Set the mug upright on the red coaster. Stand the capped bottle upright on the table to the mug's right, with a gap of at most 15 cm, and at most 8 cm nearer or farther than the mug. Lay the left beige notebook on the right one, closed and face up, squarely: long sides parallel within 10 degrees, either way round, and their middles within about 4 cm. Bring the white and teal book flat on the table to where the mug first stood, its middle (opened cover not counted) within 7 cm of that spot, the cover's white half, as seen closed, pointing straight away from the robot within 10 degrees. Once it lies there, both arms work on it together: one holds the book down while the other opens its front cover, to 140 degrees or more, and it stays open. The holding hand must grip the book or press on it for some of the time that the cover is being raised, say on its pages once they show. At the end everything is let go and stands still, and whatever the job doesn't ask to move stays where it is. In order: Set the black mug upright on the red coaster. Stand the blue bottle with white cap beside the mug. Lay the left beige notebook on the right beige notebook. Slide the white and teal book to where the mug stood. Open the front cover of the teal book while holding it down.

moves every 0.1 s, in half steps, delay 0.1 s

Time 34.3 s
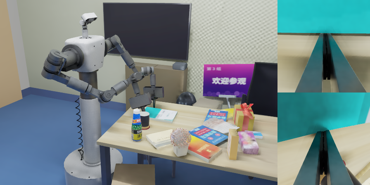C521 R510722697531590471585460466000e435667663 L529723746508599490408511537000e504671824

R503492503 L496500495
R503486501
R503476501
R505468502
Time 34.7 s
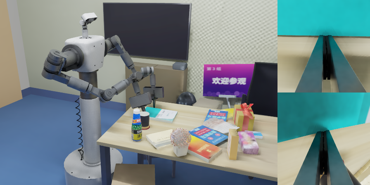C521 R510719697531591471585460466000e437665661 L529723746508599490408511536000e502673822

R508454505509494497500 Le488510490
R510444511519490493500 Le487512488
R512442515524490491500
R509438520526488490500
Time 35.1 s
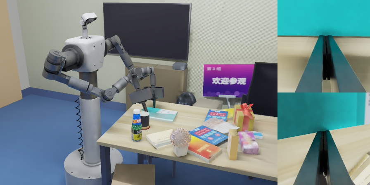C521 R512708699537592484585460467000e440663656 L529723746508599491407511536000e500674821

R507438525523490492500
R508440527518492491500e500500496
R512442532516492492500 L505496507
R515444535517492494500 L510490516501498502500
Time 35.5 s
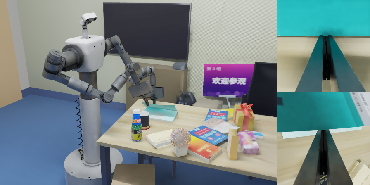C521 R514695706543590501585460466000e440663653 L529722746508599490407511536000e501673820

R514454533515492494500 L533456496493476509540
R513464529511494496500 L557426477487456516540e522472456
R510478522508496497500 L571408461485446518540
R510486516506498498500 L573400454484440521540
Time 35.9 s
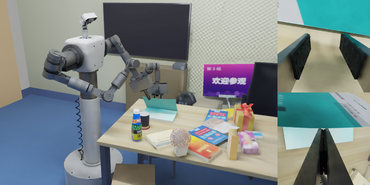C521 R517687712546588511585460467000e441661654 L539710743501599484400502507052e505668814

R505494509 L574402445482442520540
L570410436482444520519
L561428416484446519500
L554442399485450518500
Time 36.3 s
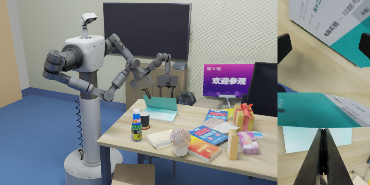C521 R518686713546588512585460466000e442661654 L554691728496595470408485464092e510656799

L546458387487454516500
L541468380487456516500
L530490403490466512500
L523508430492474507500e505468473
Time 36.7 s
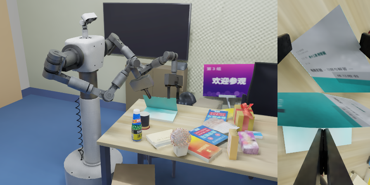C521 R518686713546588512585460466000e442661654 L563685705497591460427471439092e512646785

L511532462495486504500e504492500
L504550488
L504540499
L501528502
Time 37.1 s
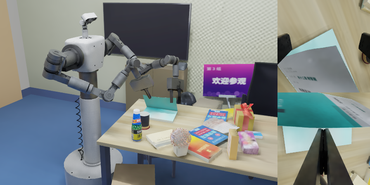C521 R518686713546588512585460466000e442661654 L564693699498590457431467435092e512644783

L501514502
Le508496510
Le507494508
hold
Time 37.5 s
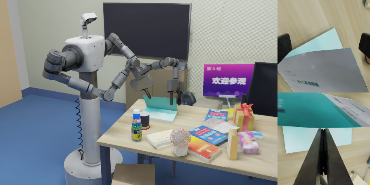C521 R518686713546588512585460466000e442661654 L564695700498590457431468435092e512645784

hold
hold
R498506494 L503494509
R496510489 L506492517
R493526481 L512486532
